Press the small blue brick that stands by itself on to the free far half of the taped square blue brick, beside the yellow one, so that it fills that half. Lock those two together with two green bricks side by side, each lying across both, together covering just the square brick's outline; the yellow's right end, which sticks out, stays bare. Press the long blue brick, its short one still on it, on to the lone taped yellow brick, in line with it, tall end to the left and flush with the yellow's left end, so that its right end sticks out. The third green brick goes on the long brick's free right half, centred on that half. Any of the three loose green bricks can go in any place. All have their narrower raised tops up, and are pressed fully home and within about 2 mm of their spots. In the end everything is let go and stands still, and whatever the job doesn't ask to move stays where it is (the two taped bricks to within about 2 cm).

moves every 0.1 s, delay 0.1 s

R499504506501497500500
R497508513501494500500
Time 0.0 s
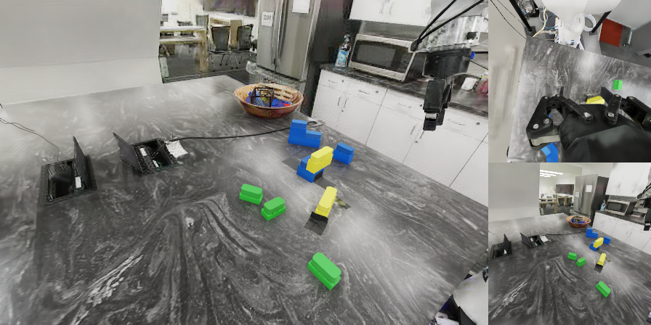C535 R615560368509594468427484434088e685493298

R494518529503485501500
R492526542505477502500
R489534555507466503500
R488538563507458504500
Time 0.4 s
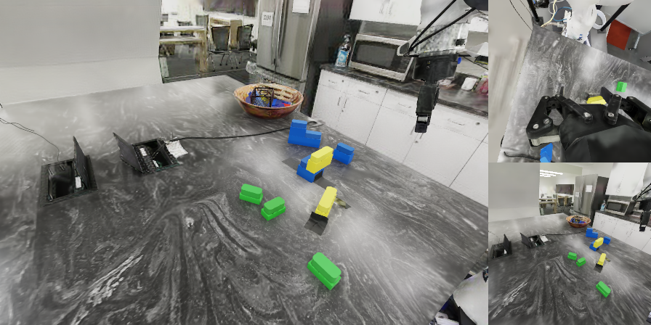C535 R614565375511596474438486423088e682492302

R487539565507453505500
R487538564507451506500
R487536562506450508500
R487535561506449509500
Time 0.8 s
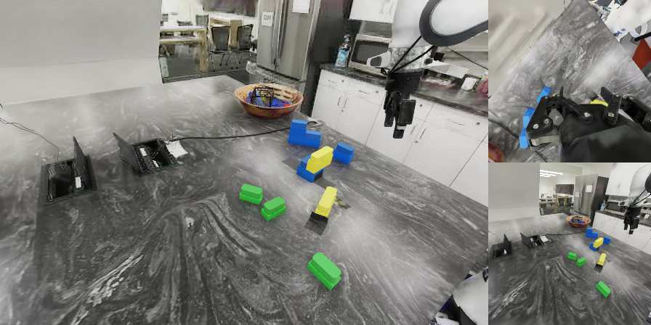C535 R610577394514598487480490403088e676490311

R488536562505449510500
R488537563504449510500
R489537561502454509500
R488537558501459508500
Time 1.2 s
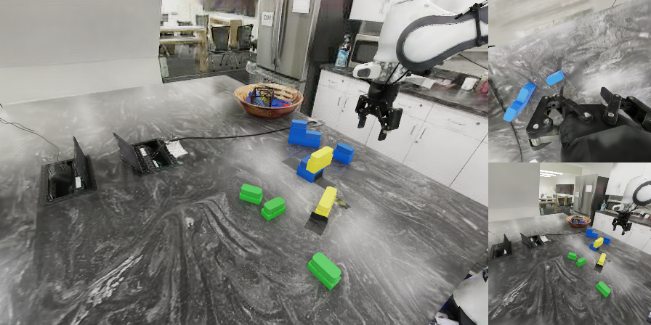C535 R607588411507600498531496405088e669489319

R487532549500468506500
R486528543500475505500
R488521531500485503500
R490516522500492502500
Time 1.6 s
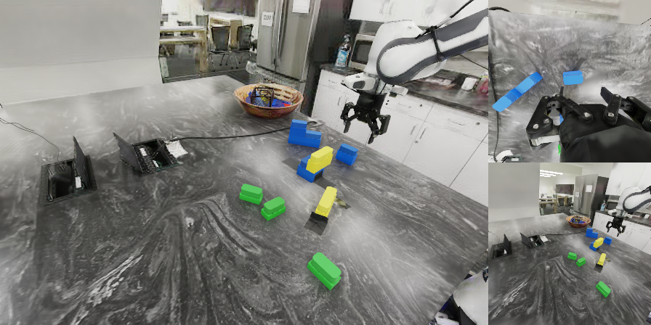C535 R605599424501600499560499420088e659489327

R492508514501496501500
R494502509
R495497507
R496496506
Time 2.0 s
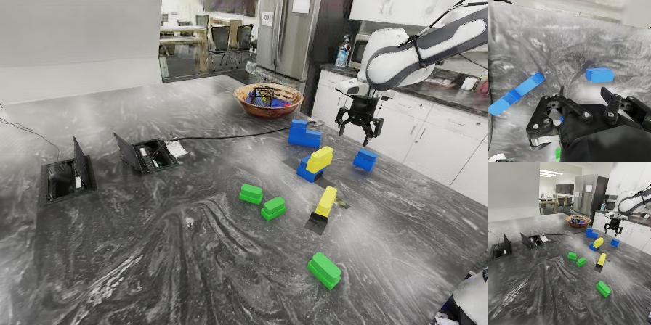C535 R604603427502600500564498423088e654490330

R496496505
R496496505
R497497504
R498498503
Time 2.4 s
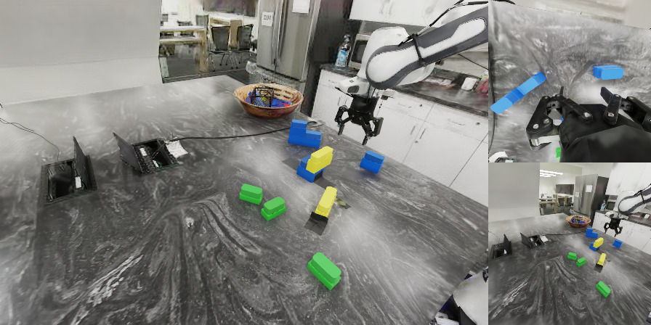C535 R603602428501600500564500423088e654490330

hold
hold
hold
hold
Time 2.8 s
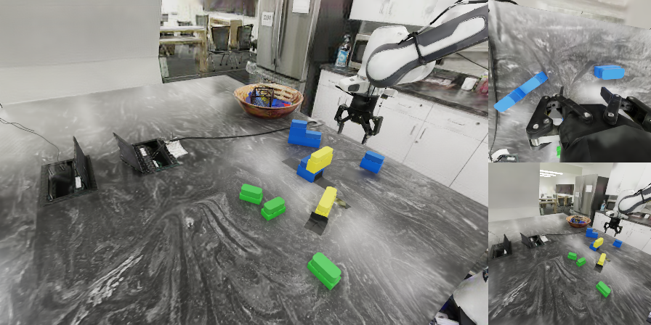C535 R603602428500600500564500423088e654490330

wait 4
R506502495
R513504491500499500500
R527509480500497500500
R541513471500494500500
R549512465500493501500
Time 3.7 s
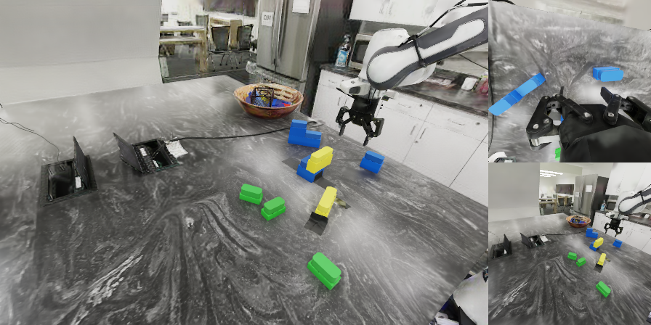C535 R606604427501600500565499424088e655490329

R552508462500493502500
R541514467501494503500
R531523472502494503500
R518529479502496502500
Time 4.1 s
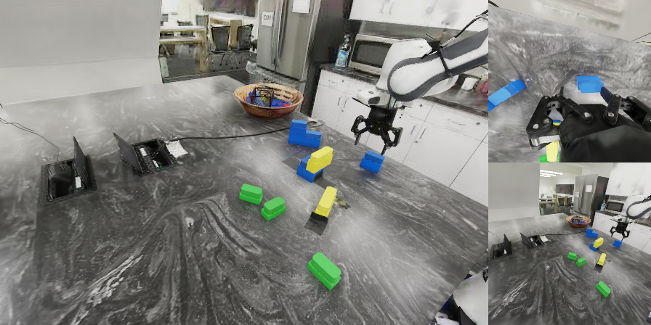C535 R619609420501600499569498427088e664489326

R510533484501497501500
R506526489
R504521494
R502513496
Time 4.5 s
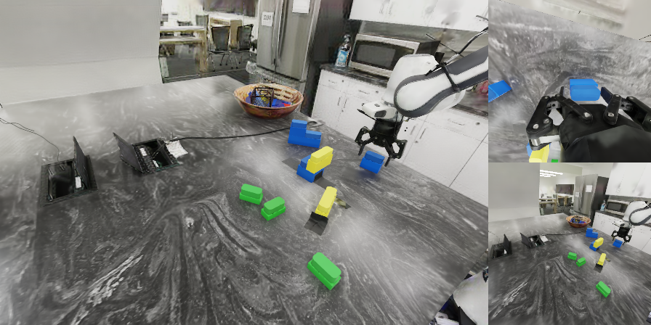C535 R623617417500600499570499429088e665489325

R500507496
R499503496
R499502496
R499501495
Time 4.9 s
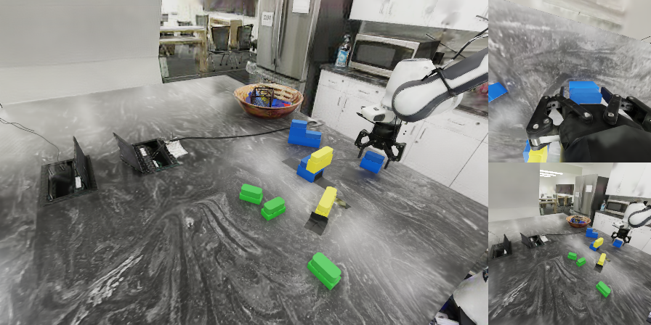C535 R623619417501600500570499429088e664489326

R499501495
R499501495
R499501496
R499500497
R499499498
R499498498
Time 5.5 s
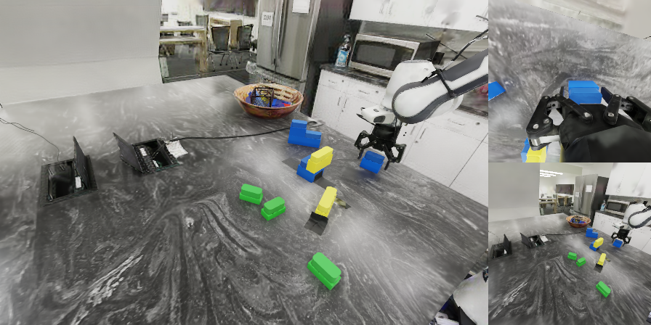C535 R623620416501600500571499429088e664489326

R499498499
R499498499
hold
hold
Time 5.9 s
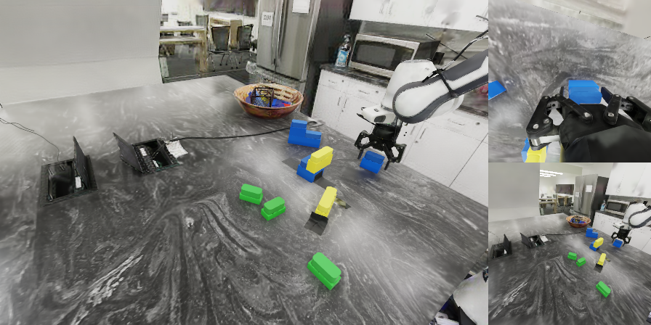C535 R623620416500600500571500429088e664489326

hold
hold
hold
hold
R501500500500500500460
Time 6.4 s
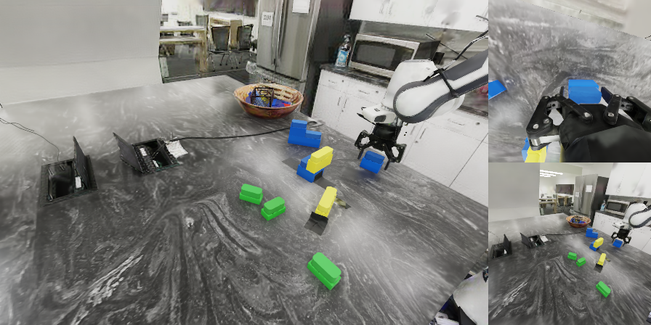C535 R623620416500600500571500429088e664489326

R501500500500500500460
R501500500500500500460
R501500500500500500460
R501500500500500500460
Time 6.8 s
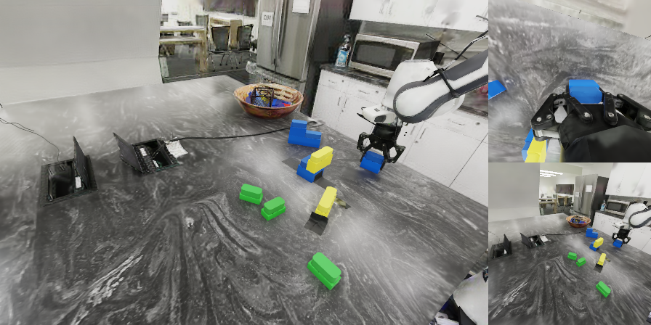C535 R623620416500600500571500429064e665489326

R501500500500500500460
R500493500500500500460
R499485500500500500460
R490470497500506500490
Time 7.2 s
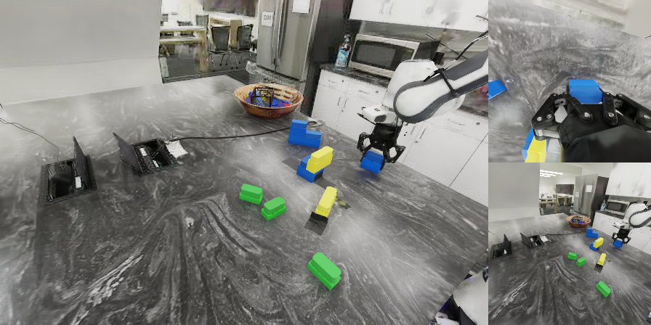C535 R622619416499600500571500429063e665489325

R481457494500512499490
R465446490500526498490
R455441487500538497490
R451444487500546496490
